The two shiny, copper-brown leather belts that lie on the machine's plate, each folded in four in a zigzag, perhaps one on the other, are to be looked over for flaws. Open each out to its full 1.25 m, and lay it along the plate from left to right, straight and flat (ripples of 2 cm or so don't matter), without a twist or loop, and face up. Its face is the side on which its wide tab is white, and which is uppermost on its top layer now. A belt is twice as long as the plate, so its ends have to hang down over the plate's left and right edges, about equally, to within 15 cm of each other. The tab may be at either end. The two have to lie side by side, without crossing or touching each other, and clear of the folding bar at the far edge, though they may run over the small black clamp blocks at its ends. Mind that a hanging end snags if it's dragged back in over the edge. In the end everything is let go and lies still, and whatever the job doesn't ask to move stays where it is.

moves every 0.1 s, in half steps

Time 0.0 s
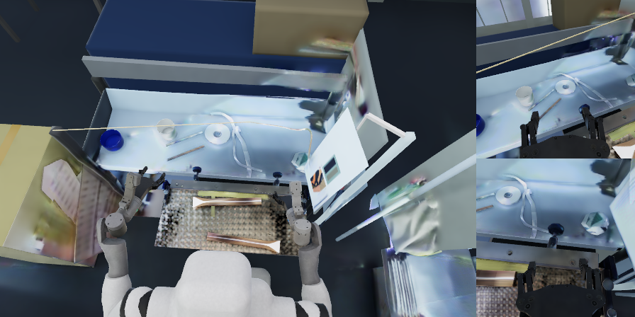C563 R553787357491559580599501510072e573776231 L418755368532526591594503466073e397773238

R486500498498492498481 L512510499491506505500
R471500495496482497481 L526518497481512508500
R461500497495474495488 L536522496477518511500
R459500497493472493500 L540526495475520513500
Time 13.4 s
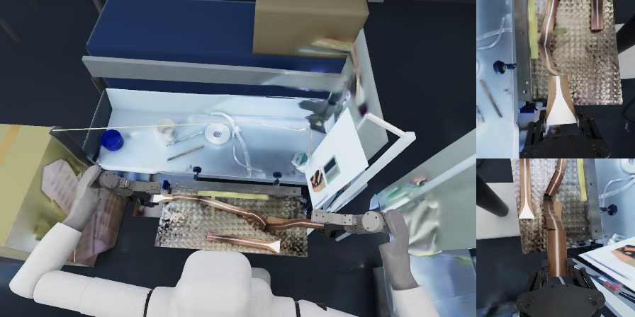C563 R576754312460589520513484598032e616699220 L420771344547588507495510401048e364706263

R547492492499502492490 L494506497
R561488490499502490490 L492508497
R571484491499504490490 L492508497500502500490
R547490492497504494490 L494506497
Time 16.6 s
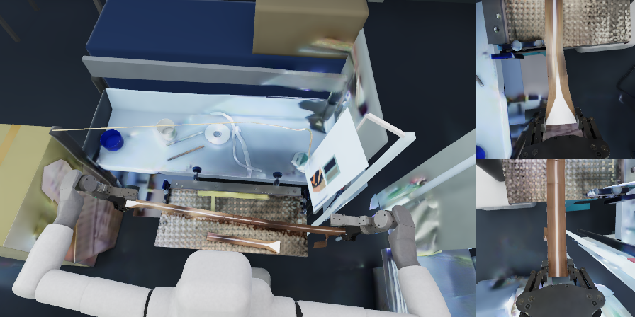C563 R606785312472596508510495599032e617695233 L384790344532595503492506401048e364708263

R468532516498498498490 L460514499497500506490
R459538525 L448516500497500506490
R443544531500498500490 L437518500497498506490
R463526523 L457514497497498504490
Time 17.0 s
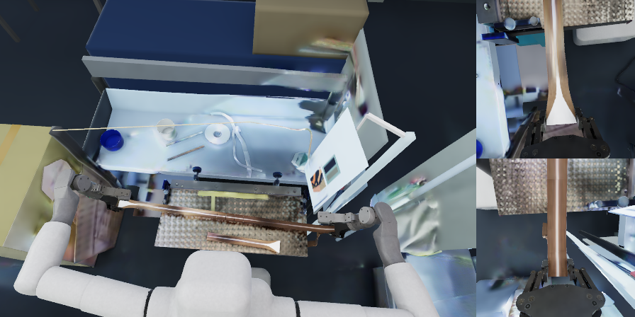C563 R598793317474596506509497600032e619709236 L375793345529596502491505400048e365708266

R463522525 L460518499499498506490
R465526526500500498490 L458524499
R459524529 L453526498497498506490
R467518526 L461520497497498504490
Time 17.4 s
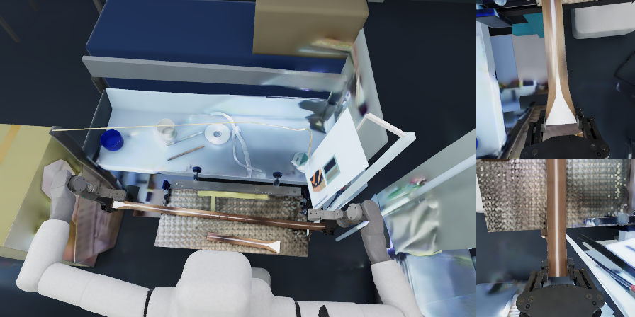C563 R591799321474596505509497600032e618724239 L368796345526597501491504400048e365708268

R476514519e498510516 L470516500
R485508512502500500490e501490512 L480512498498500502490
R493504509 L486512498
R491506509 L486512498
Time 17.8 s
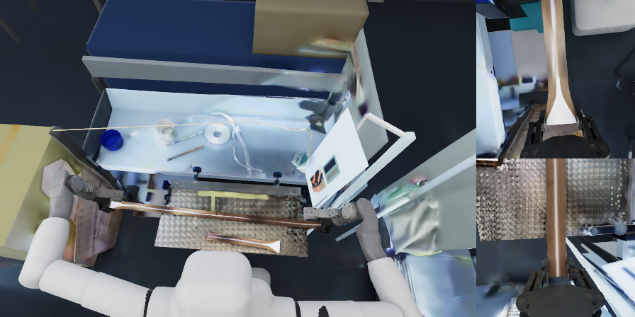C563 R588801323474596506508496600032e617725241 L364798345525597501491504400048e366708270

R487508510 L483514496498500502490
R489506509500500498490 L485512496
R489506509e502490514 L486512498
R489506509e502486514 L484512498498498502490
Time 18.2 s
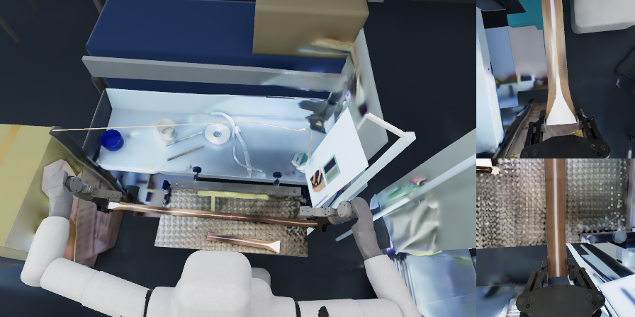C563 R586803325475597506508496600032e617726243 L362801345525597501491503400048e367708272

R495502507 L490510497
R499500504 L494506497
R500500502 L496504497
L498502498
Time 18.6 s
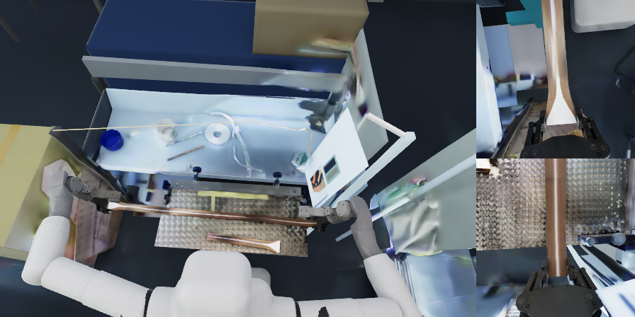C563 R585803325475597506508496600032e617726244 L361801345524597501491503400048e367708272

L498502498
L498502496
L498502496
hold
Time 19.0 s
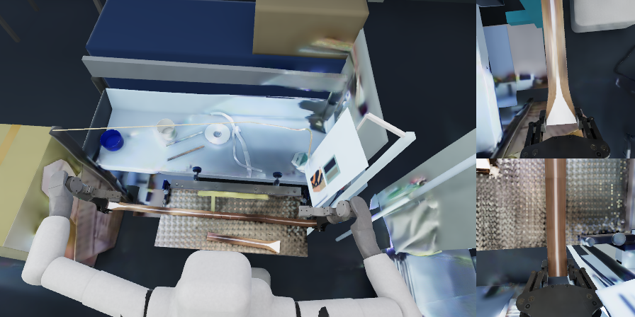C563 R585803325475597506508496600032e617726244 L361801345524597501491503400048e367708272

hold
hold
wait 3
R500500502500500500520
R500500502500500500520
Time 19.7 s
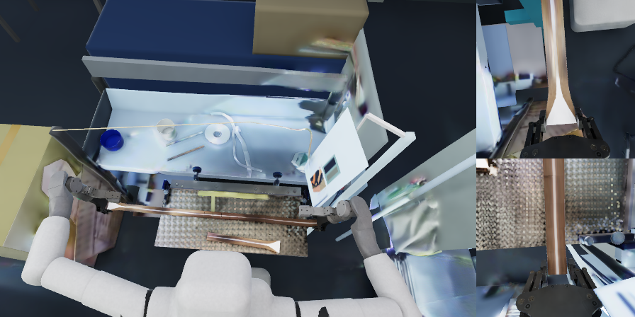C563 R585803326475597506509496600041e617726244 L360802345524597500491502400048e367708272

R498500500500500500515
R496502499
R496502499
hold
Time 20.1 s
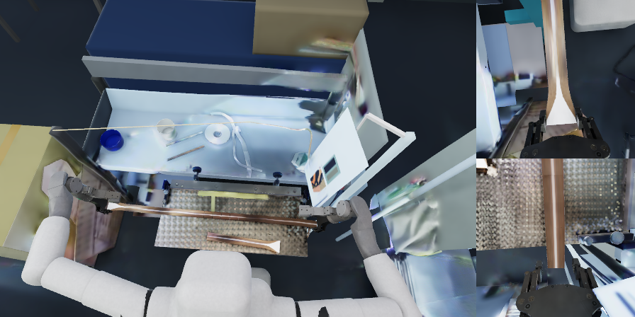C563 R585803326476597506509496600050e617726244 L360802345524597500492502400048e367708272

hold
L486500504
L472502505
L480532500500500498490
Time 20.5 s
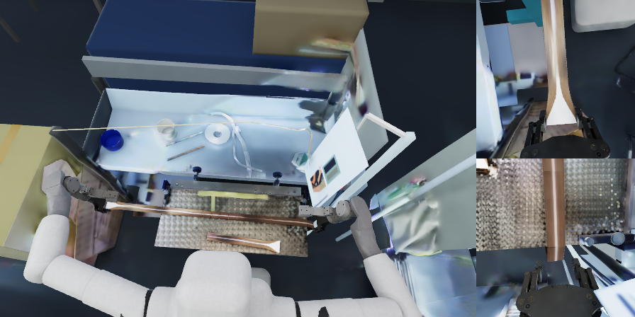C563 R585803326475597506509496600050e617726244 L358803346526597501491504400048e368709275

L496562497498500496490
Re504484503 L497554490
Re504480503 L503554492496500497490
R504494501 L511564495497500492490
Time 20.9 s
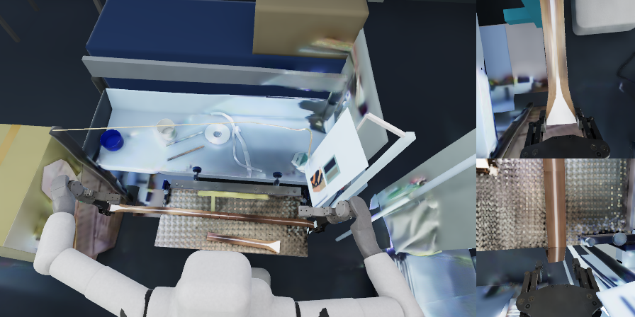C563 R585803325476597506508496600050e617724245 L359813346529596501492503400048e370713280

L515570492495502493490e518546530
L521568491495502493490e517548526
L529568492497500490490
L530564494497500492490
